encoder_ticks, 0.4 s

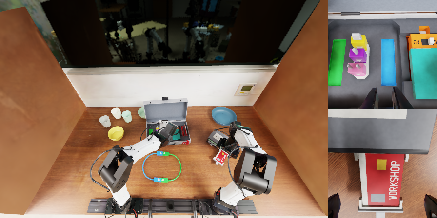R joints -21 95 67 -61 0 21, 273 -351 88, 0 -1 -100, -66 -75 1, 77. L joints -39 99 68 -23 -29 -34, 388 41 132, 69 5 -72, 8 -100 1, 15. Camera -75 20 878, 68 2 -74, 1 -100 -2
1813,3129,2808,1348,2053,2284,77,1599,3174,2823,1789,1718,1662,15

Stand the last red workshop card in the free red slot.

1820,3136,2756,1408,2054,2301,78,1599,3174,2823,1789,1718,1662,14
